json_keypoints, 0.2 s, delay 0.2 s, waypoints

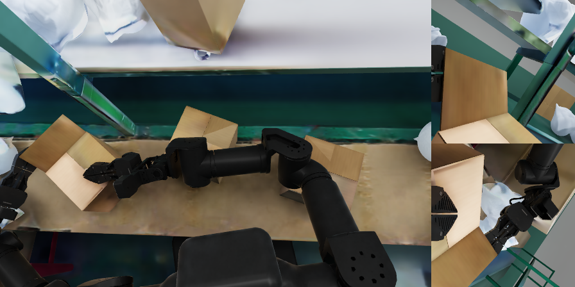R 349 375 209, 9 95 -30, 85 8 52, 2. L 448 540 227, 89 -46 -8, -31 -45 -84, 3. Camera 150 -30 1043, 26 2 -96, -16 -99 -6
{"right": {"points": [337.3, 261.6, 245.4, 339.2, 374.6, 203.4, 357.9, 376.4, 215.0]}, "left": {"points": [341.9, 595.0, 236.3, 444.7, 534.9, 217.7, 451.6, 545.1, 236.7]}}

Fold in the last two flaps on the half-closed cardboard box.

{"right": {"points": [337.9, 261.2, 245.2, 339.8, 373.8, 202.3, 359.3, 375.8, 214.3]}, "left": {"points": [338.0, 591.9, 264.5, 433.5, 528.1, 228.0, 442.0, 533.2, 248.6]}}
